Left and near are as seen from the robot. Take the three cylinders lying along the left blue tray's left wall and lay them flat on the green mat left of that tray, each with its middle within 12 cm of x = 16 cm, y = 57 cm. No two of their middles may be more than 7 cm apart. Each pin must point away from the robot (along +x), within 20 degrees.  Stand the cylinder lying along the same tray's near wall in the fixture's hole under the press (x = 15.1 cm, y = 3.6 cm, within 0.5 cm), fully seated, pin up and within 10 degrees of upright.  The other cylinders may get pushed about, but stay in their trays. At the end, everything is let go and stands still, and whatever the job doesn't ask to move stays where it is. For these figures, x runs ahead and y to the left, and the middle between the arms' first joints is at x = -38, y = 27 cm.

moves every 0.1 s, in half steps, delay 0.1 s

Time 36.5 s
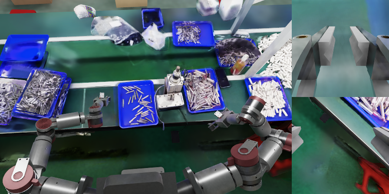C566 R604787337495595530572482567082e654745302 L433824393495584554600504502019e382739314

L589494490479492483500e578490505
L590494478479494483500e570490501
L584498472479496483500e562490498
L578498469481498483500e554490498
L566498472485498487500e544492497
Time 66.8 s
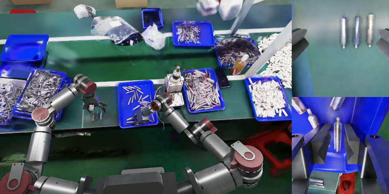C566 R478832348458591503515511402018e566760306 L424816360507599485400507499081e384719320

hold
hold
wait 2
R498502500
R498504500
R498502500
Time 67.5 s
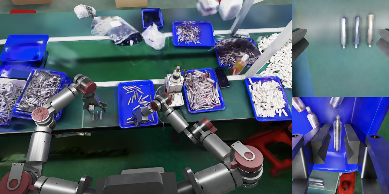C566 R478832348458591503515511402018e566760306 L424816360507599485400507499081e384719320

hold
R500500500500500500482
R500500500500500500482
R500500500500500500491
R500500500500500500492
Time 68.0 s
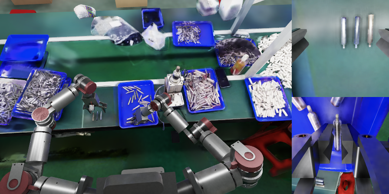C566 R478832348458591503515511402009e565760306 L424816360507599485400507499081e384719320

R500500500500500500492
R500488500
R500476500
R500482500
R498482498516494497492
R494478494530490494492
R494486494520492495492
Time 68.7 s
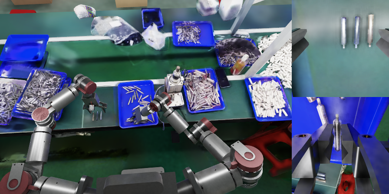C566 R477826349459590513519522404009e566761305 L424816360507599485400507499081e384719320

R497486492520492495492
R496478494530490494492
R497486492520492495492
R497486492520494495492
R495478492530490494492
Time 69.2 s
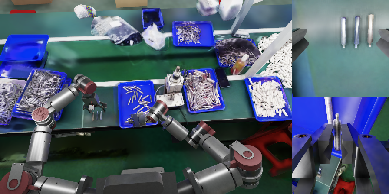C566 R476823348461588527526538411009e566765301 L424816360507599485400507499081e384719320

R495486492520492495492
R497486492520494495492
R495478492528490494492
R495486492520492497492
R496486494520492497492
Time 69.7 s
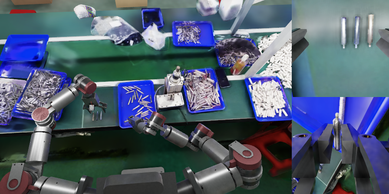C566 R475818346463582543534555424009e567768297 L424816360507599485400507499081e384719320

R496478494530490494492e504506498
R496484494520494495492e502500504
R498494498506498498492
hold
hold
